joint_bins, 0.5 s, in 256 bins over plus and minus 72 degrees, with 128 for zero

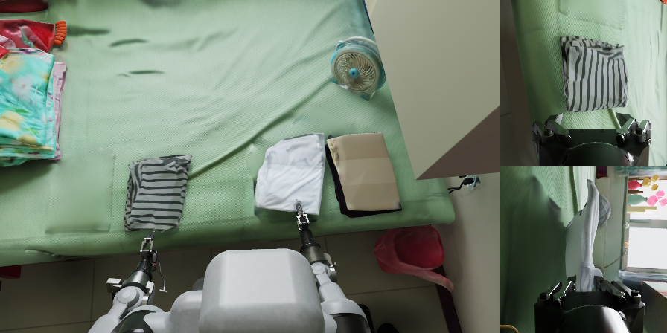R joints -81 68 11 79 -73 -8 28, 450 -207 91, 97 17 -16, 15 7 99, 26. L joints 116 -45 -32 -123 -130 -18 -12, 302 323 150, 74 -2 -67, 67 -3 74, 87. Camera 24 -25 1504, 38 0 -92, -3 -100 -1

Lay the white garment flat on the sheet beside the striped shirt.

134 133 121 124 126 132 127 0 128 128 128 128 128 128 128 253
